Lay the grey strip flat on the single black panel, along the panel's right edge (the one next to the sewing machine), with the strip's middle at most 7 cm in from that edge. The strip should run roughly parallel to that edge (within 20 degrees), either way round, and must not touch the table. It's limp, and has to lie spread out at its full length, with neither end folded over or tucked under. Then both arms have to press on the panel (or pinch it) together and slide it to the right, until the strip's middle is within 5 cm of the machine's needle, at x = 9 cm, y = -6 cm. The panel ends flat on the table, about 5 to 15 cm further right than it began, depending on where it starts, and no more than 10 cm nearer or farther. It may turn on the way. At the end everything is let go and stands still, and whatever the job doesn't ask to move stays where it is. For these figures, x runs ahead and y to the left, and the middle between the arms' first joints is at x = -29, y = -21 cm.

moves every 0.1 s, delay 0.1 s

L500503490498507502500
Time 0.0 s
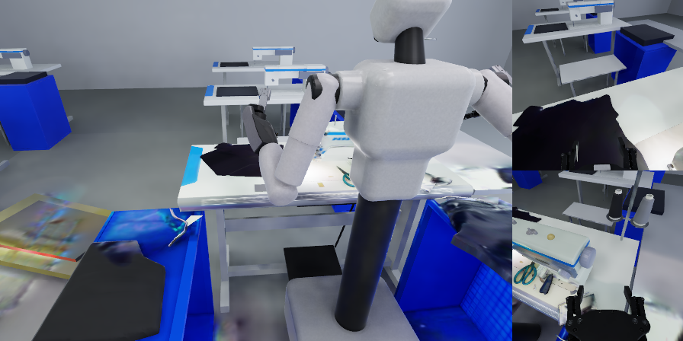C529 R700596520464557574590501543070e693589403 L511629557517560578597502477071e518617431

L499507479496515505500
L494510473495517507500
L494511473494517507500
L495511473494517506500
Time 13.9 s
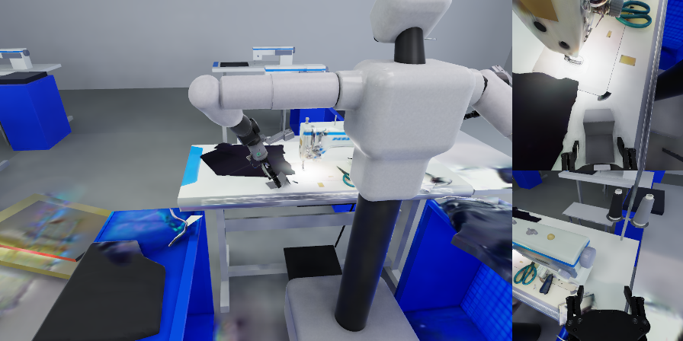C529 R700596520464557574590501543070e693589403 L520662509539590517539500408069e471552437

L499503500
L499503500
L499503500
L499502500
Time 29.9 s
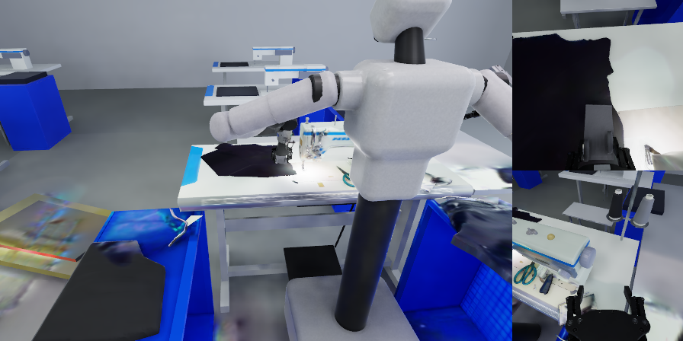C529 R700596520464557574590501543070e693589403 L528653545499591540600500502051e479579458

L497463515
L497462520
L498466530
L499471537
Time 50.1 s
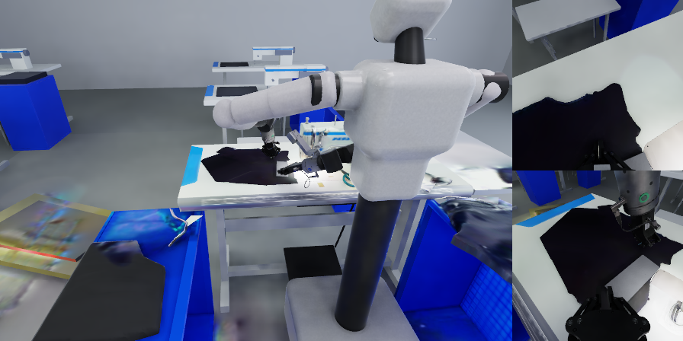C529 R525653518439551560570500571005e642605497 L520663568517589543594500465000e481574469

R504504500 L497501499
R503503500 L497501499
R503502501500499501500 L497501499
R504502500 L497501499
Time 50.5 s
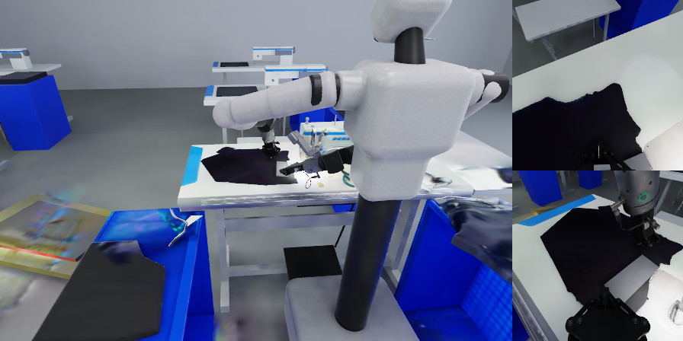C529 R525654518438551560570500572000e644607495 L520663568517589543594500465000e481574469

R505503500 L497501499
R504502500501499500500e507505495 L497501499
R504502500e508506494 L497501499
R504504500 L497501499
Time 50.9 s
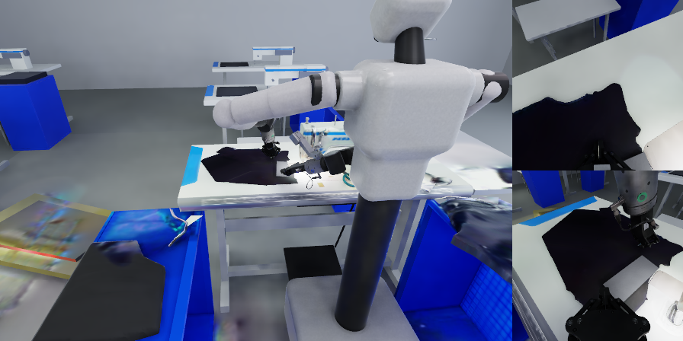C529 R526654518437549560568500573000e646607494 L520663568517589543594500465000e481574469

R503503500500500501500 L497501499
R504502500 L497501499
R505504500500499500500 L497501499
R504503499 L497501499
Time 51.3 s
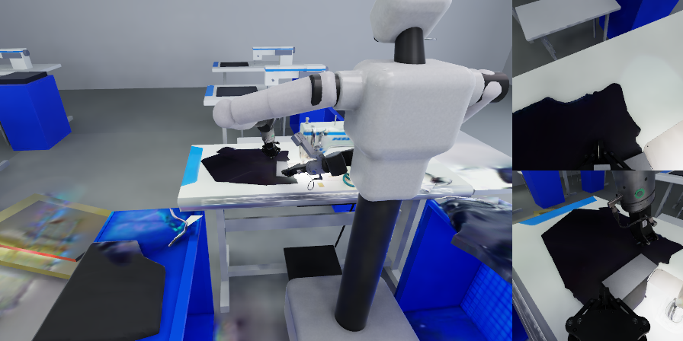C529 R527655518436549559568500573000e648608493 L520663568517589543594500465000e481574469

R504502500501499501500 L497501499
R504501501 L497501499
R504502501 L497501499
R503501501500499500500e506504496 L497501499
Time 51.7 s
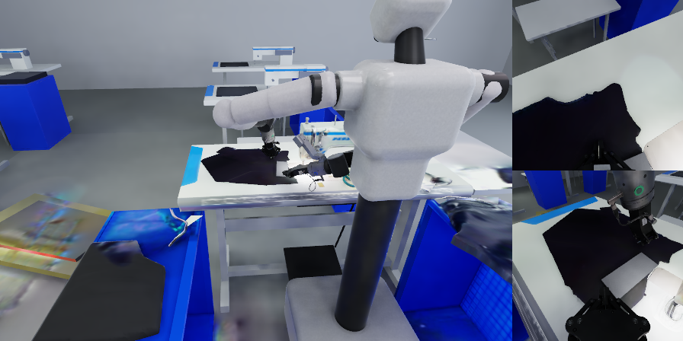C529 R529656517435548559567500574000e649608493 L520663568517589543594500465000e481574469

R503501500e507504495 L497501499
R505504500500500500500 L497501499
R504503500501499501500 L497501499
R504503500 L497501499
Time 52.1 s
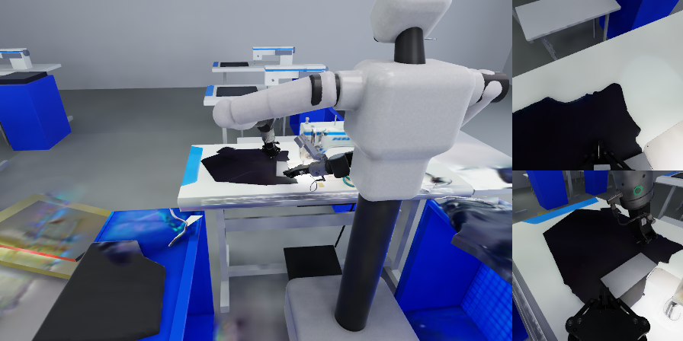C529 R529656517433547558566500575000e651609492 L520663568517589543594500465000e481574469

R505503500 L497501499
R503502500 L497501499
R503502500500499500500 L497501499
R503502499501498501500 L497501499
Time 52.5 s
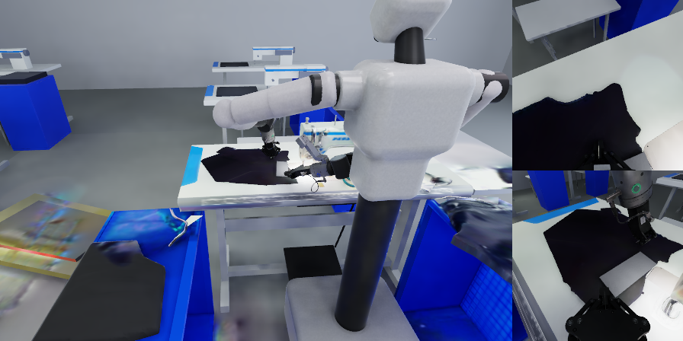C529 R530657517433546558565500576000e652609493 L520663568517589543594500465000e481574469

R504502500 L497501499
R505503501 L497501499
R504502501 L497501499
R504502500501499501500 L497501499
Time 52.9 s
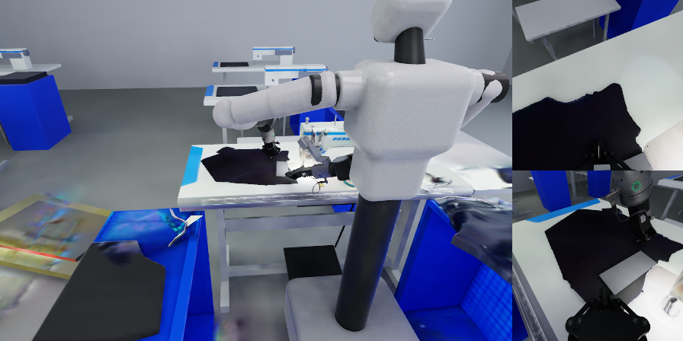C529 R531657517431545557564500577000e654609493 L520663568517589543594500465000e481574469

R503501500e506503496 L497501499
R504502501e506503496 L497501499
R504502500 L497501499
R504502500500499500500 L497501499
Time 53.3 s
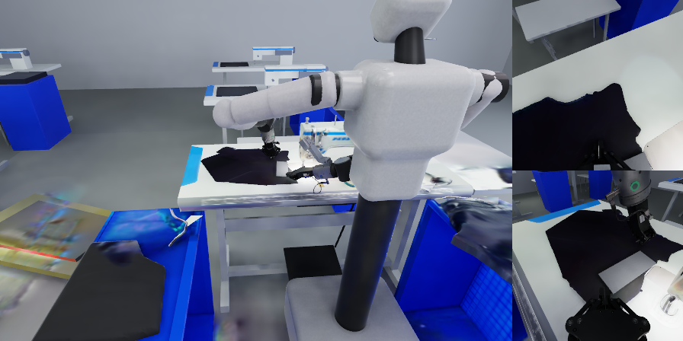C529 R532658517430543557563500577000e656610492 L520663568517589543594500465000e481574469

R504503500 L497501499
R504503501501499500500 L497501499
R503502500 L497501499
R504502501500499500500 L497501499
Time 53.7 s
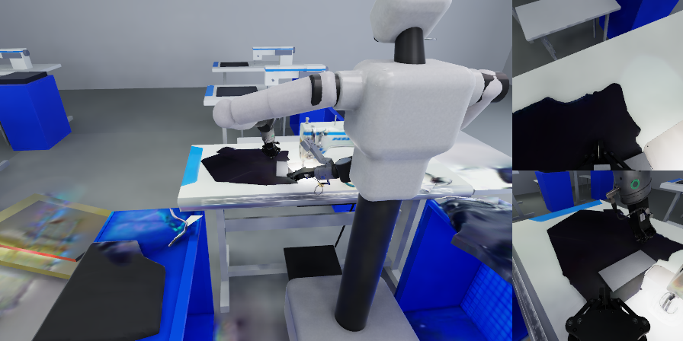C529 R533658517429543556562500578000e657609492 L520663568517589543594500465000e481574469

R504502501500499501500 L497501499
R504501501 L497501499
R504502501501499500500 L497501499
R504502500 L497501499
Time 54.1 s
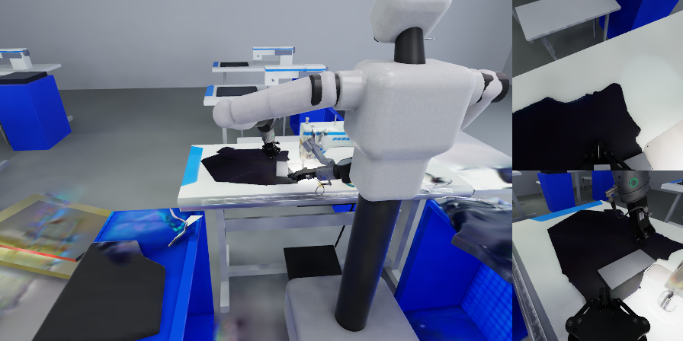C529 R534659517428542555561500579000e658609492 L520663568517589543594500465000e481574469

R504502501501499501500 L497501499
R504502500 L497501499
R504503501 L497501499
R502503501 L497501499
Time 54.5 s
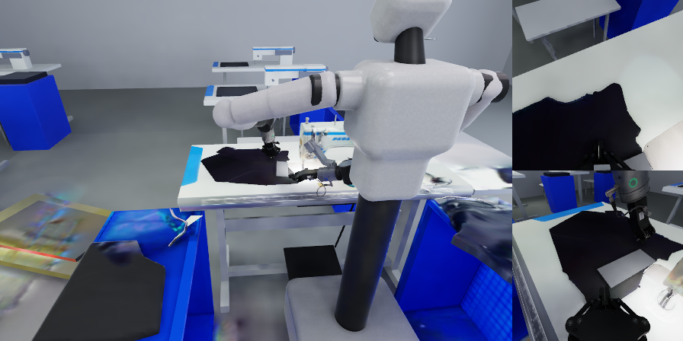C529 R535659517427540555560500580000e660609492 L520663568517589543594500465000e481574469

R501503501 L497501499
R501504500 L497501499
R501503499 L497501499
R500503499 L497501499
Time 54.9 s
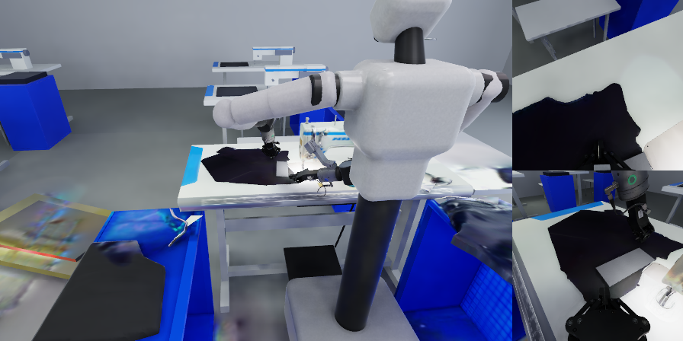C529 R535660517427540555560500580000e660609492 L520663568517589543594500465000e481574469

R500503500 L497501499
R500503500 L497501499
R500503499 L497501499
R500503499 L497501499
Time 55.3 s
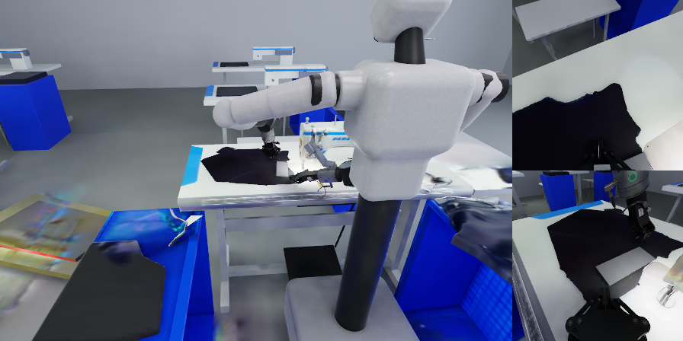C529 R535661517427540555560500580000e659609492 L520663568517589543594500465000e481574469

R500504499 L497501499
R500503499 L497501499
R500503499 L497501499
R500503499 L497501499
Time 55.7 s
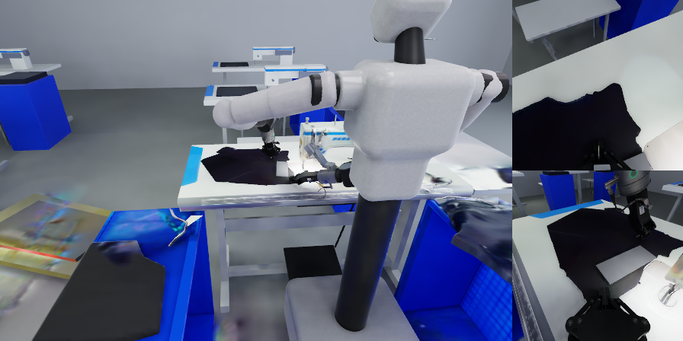C529 R535662517427540555560500580000e659609491 L520663568517589543594500465000e481574469

R501504499 L497501499
R501504499 L497501499
R501505499 L497501499
R501505499 L497501499
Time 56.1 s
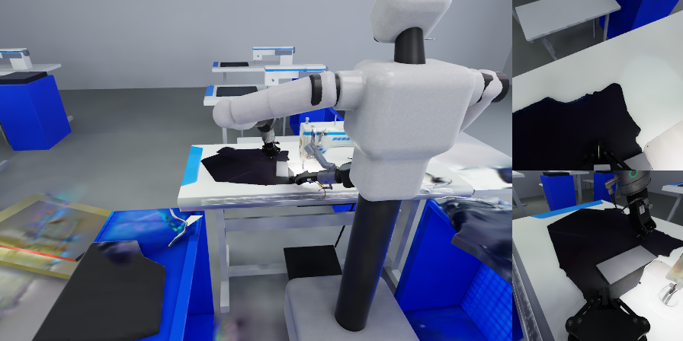C529 R535662517427540555560500580000e659610491 L520663568517589543594500465000e481574469

R500500500 L497501499
L497501499
L497501499
L497501499
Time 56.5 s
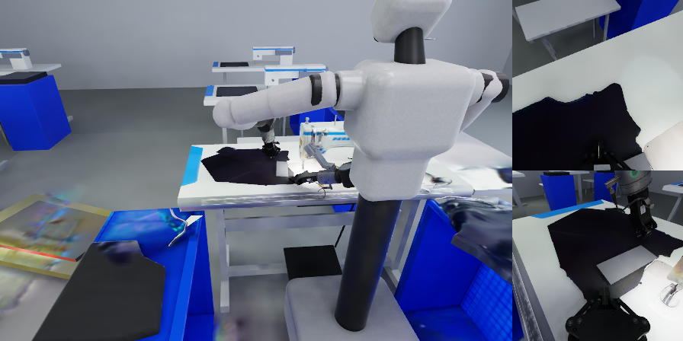C529 R535662517427540555560500580000e659610491 L520663568517589543594500465000e481574469

R501502501 L497500499
R501504501 L497500499
R506503499500499501500 L503500497
R511503497500497500500 L508500496
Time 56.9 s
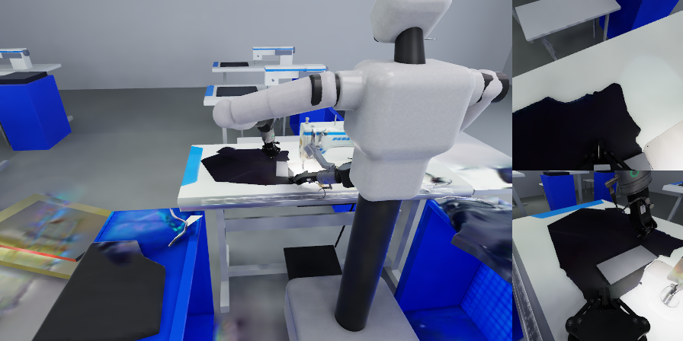C529 R535662517426540555560500580000e659609491 L520663567516589543594500465000e481575469

R515504496500496499500 L512500495
R516504497500497499500 L514501496
R513504498500498499500 L511501497
R511504498500498499500 L511501497
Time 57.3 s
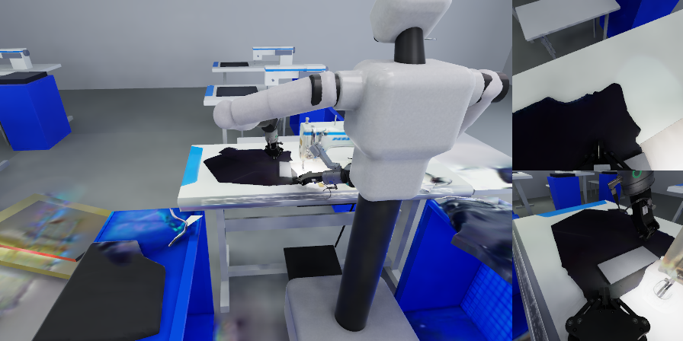C529 R539662516424539551556501583000e664608492 L524662566516589543594500465000e482575469

R511503498500497499500 L510501497
R512503499 L511501497
R510503500 L509501497
R509503499500499500500 L508501498
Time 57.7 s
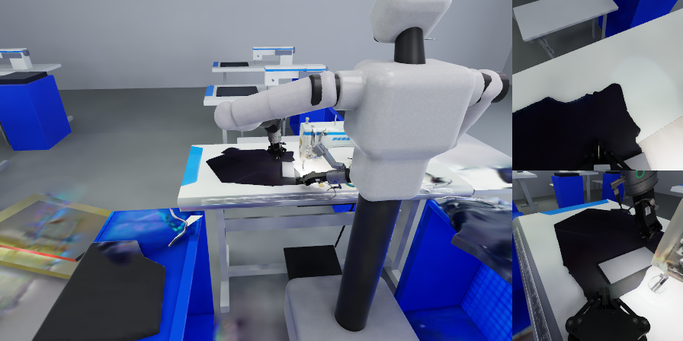C529 R542662515422540549554501584000e668606493 L527663566516589543594500465000e482576470

R509503499500498500500 L508501498
R509504499 L508500498
R508503500500499499500 L508500498
R508503499 L507501498
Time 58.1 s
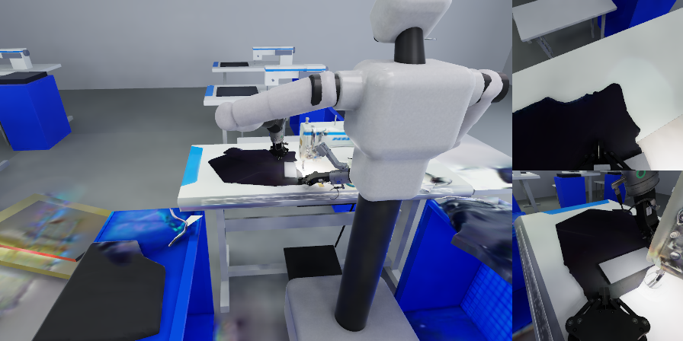C529 R545662515421539548552501585000e671606493 L529663566516589543594500465000e483577470

R507503500500499499500 L507501498
R505503500 L505500498
R505503500 L505500499
R506503500500499499500 L505500499
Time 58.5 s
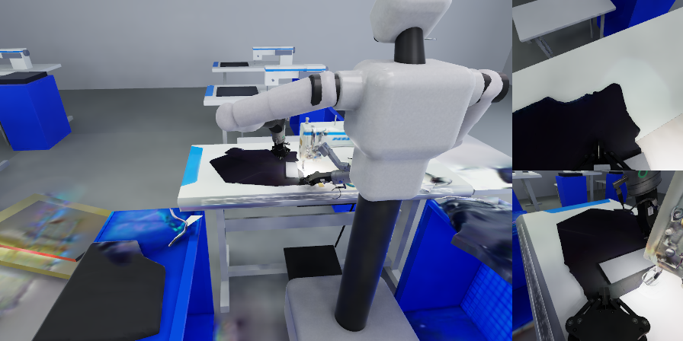C529 R546663515421539547551501586000e672605494 L531663565516589543594500465000e483577471

R506503500 L505500499
R506503500 L505501499
R506503500500499500500 L504501499
R506503500 L505500499
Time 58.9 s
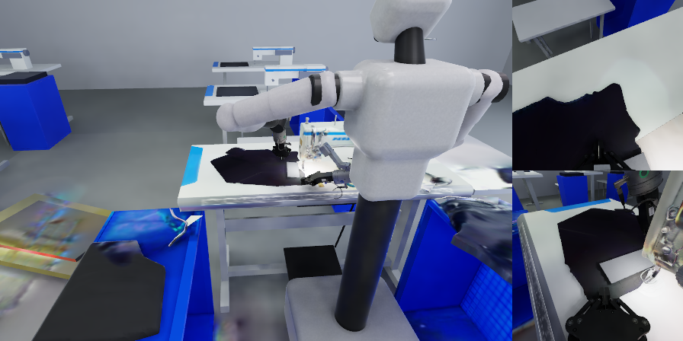C529 R547662514420540546550501587000e673604494 L532663565516589543594500465000e483578471

R506503500 L505500498
R506503500 L505500499
R506503500500499499500 L505501499
R506503500 L504500499
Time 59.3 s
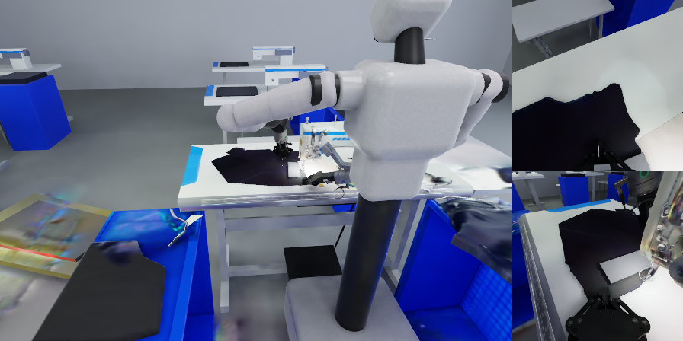C529 R549663514420539545549501587000e675604494 L534663565516589543594500465000e484578471

R506503500 L504500499
R505503500 L504500499
R504503500 L503500499
R503503500 L502500499
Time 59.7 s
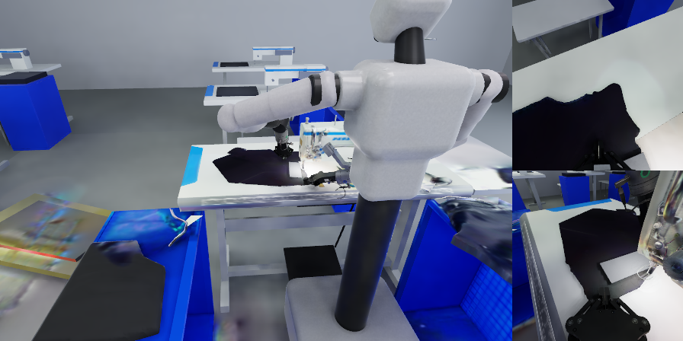C529 R550663514420539545549501587000e676603494 L535663565516589543594500465000e484578472

R502503500
R502502500
R502502500
R502502500
R502502500
R501502500
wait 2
R501495500501499501500 L501494499
R501489500502499503500 L501488499
R500482499503500505500 L498478501
R498477497503500507500 L494469505
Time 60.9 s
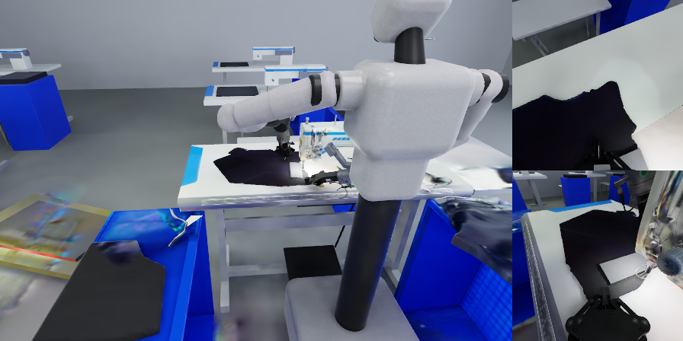C529 R551661514419537545548500588000e677602494 L536661563517590541593499464000e484578471

R498475490503500507540 L490463506502500501540
R499476485503500507540 L487463505502500501540
R499476478503500507540 L481464506503499500540
R500478477503500507540 L477467505502499500540
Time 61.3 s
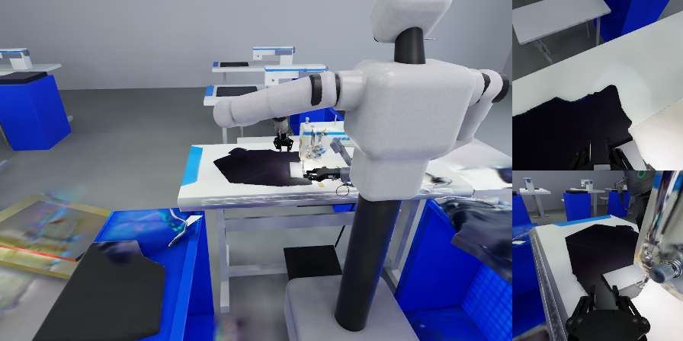C529 R551653510416528547549499587035e680602493 L533650563517590541593499464034e481573470

R498486484501499504529 L484479504502499500530
R498494494499500502515 L493488505502499500517
R498495500 L499495503501500500505
R498495501 L498495503
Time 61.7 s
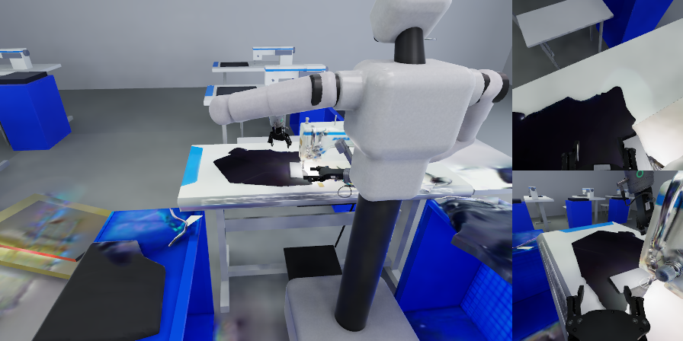C529 R552649505415524547548500588069e680603491 L529644563516589542593499464069e479570467

R498495501 L498495504
R498495501 L498495504
R498496500 L498496503
R499498500 L498498502
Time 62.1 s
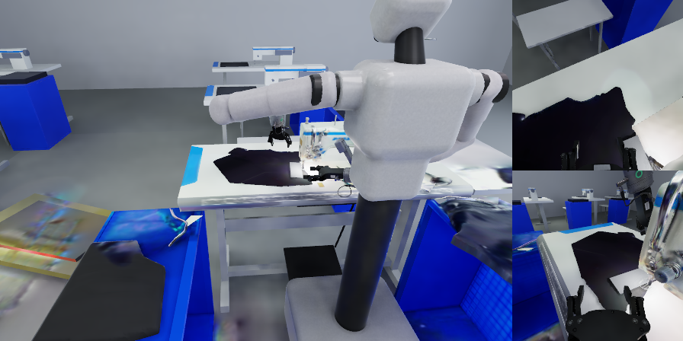C529 R551649506415524547549500587069e680603491 L529643564517589542593499464069e479570467

L498499501
hold
hold
hold
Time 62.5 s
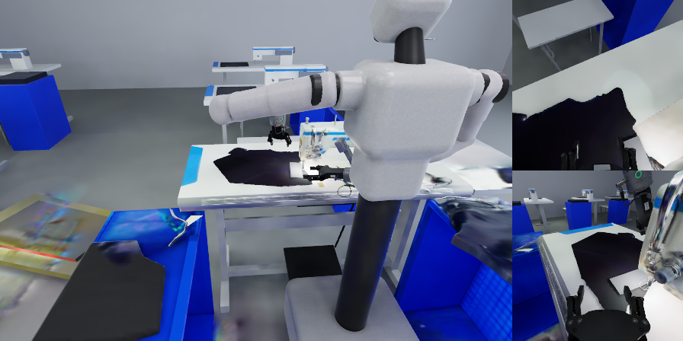C529 R551648506415523547549500587069e680603491 L528643564516589542593500464069e479570467

hold
hold
hold
hold
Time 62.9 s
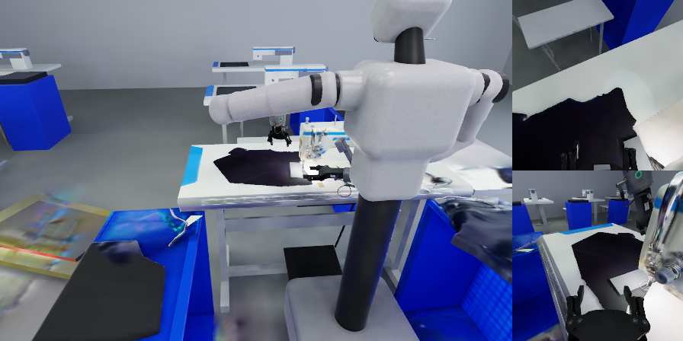C529 R551648506415523547549500587069e680603491 L528643564516589542593500465069e479570467

hold
hold
hold
hold
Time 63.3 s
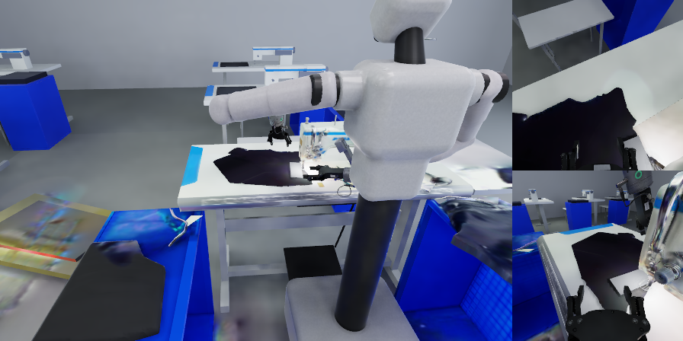C529 R551648506415523547549500587069e680603491 L528643564516589542593500465069e479570467

hold
hold
hold
hold
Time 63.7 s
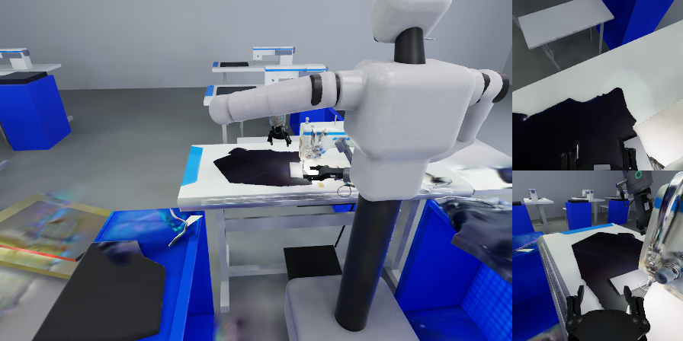C529 R551648506415523547549500587069e680603491 L528643564516589542593500465069e479570467

done
